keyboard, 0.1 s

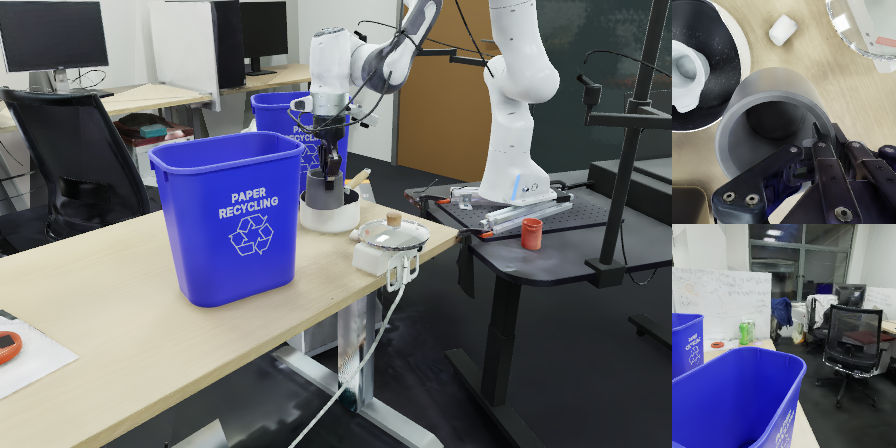R -19 422 1218, -1 100 -3, 27 -2 -96, 9. Camera 593, 0 40 92, 100 1 0

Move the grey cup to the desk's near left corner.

> d24 f1 w10 x9
